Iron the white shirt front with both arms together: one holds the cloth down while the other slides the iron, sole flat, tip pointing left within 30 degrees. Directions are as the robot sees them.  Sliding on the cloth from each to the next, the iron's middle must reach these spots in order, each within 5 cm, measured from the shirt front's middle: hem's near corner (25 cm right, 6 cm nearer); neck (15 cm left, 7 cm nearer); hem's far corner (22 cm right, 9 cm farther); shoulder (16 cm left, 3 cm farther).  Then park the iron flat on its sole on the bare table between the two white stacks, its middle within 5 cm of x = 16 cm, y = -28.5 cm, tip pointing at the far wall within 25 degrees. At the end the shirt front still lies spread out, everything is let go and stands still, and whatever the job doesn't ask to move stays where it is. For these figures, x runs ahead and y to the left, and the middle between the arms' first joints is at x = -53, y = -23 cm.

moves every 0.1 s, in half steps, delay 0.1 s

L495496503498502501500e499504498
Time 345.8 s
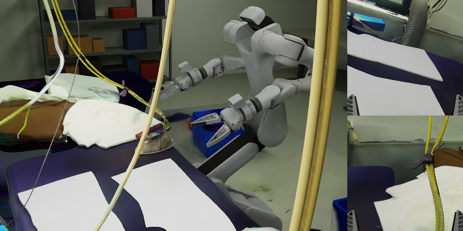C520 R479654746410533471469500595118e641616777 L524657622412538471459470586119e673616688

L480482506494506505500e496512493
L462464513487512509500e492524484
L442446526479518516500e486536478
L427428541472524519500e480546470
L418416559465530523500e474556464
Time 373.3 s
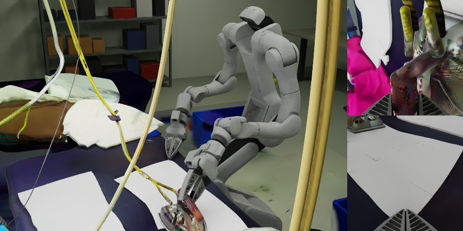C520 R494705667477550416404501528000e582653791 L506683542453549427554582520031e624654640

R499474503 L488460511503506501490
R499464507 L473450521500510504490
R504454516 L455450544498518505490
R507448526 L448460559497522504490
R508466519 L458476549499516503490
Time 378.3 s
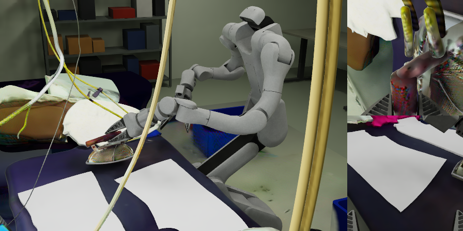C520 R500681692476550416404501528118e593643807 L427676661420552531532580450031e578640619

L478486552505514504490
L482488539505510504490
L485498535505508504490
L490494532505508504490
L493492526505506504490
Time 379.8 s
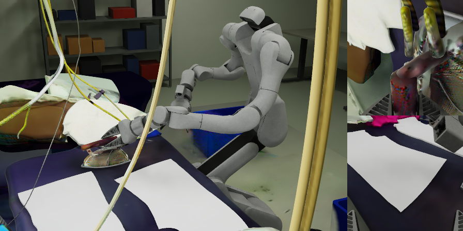C520 R500681692476550416404501528118e593643807 L423684667421550536528581448031e572638620

L504502516
L504502516
L504502516
L504502516
L503502514
L503502514
L504500512
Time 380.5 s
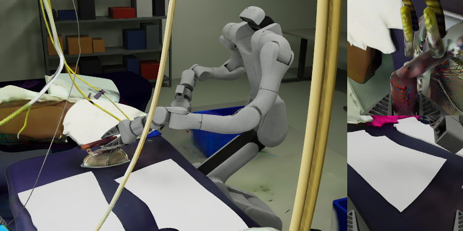C520 R500681692476550416404501528118e593643807 L423684668421550537527581448031e572638620

L505500509
L504500507
L504500507
L503500505
L502500504
hold
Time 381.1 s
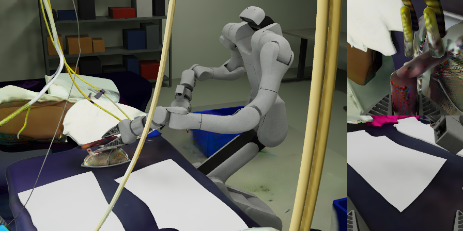C520 R500681692476550416404501528118e593643807 L423684669422550538527581448031e572638620

hold
L501500502502500499520
L500500500502500499520
L499500498500500500520
L495498491501498502505
L495496491
L497500490
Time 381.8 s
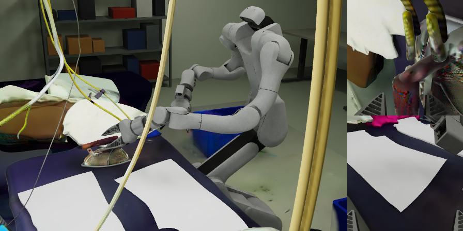C520 R500681692476550416404501528118e593643807 L424684670422549539526582449049e572638620

L498502492
L508494489
L519486485
L544468481
L565458477
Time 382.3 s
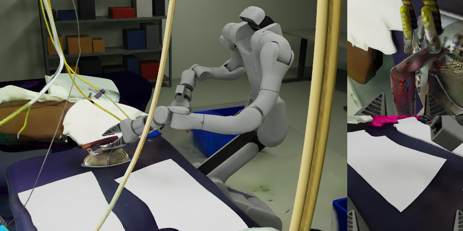C520 R500681692476550416404501528118e593643807 L427681666421549538527582449049e576639619

L572454473500502500540
L571454476499502498540
L553464485500502500540
L537476494500502500536
L521490500500502500526
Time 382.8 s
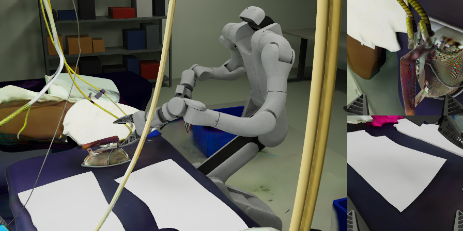C520 R500681692476550416404501528118e593643807 L441671660422550537528582449109e587641615

L509494504500502500511
L503496505
L503496505
L501496506
L501496506
L500496504
L500496504
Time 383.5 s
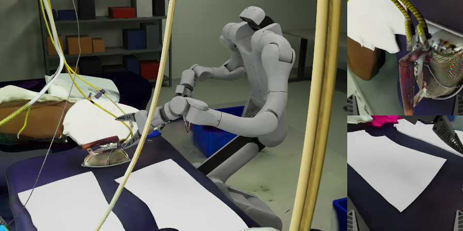C520 R500681692476550416404501528118e593643807 L442671660422550538528581449118e589641614

L501496502
hold
hold
hold
hold
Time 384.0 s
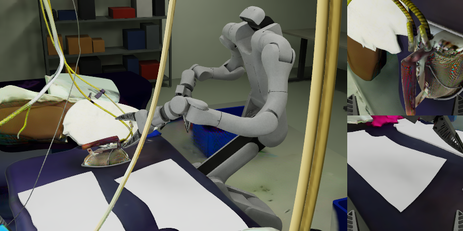C520 R500681692476550416404501528118e593643807 L442670660422550538527582449118e589641614

hold
hold
hold
hold
hold
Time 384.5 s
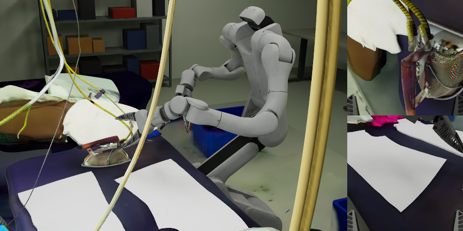C520 R500681692476550416404501528118e593643807 L442670660422550538527582449118e589641614

hold
hold
hold
hold
hold
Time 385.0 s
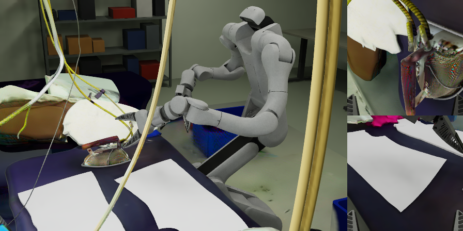C520 R500681692476550416404501528118e593643807 L442670660422550538527582449118e589641614

done
